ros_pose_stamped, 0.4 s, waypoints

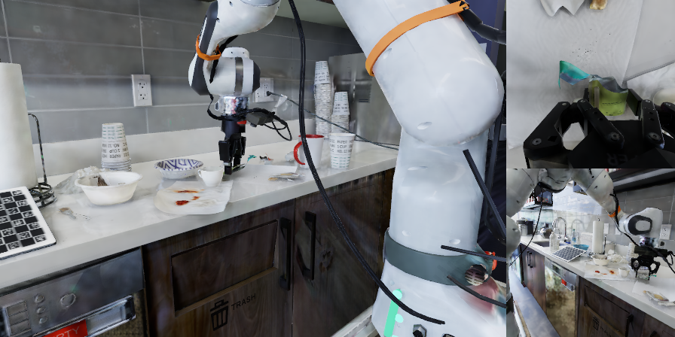R 633 -139 29, 2 4 -100, -46 89 2, 57. Camera -182 486 270, 74 -64 -23, -66 -75 0
pose: {position: {x: 0.6332, y: -0.1392, z: 0.0288}, orientation: {x: -0.238, y: 0.971, z: 0.016, w: 0.014}}
gripper: {position: 0.0573}

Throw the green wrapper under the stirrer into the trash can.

pose: {position: {x: 0.5883, y: -0.1859, z: 0.0394}, orientation: {x: -0.232, y: 0.972, z: -0.008, w: -0.025}}
gripper: {position: 0.0172}
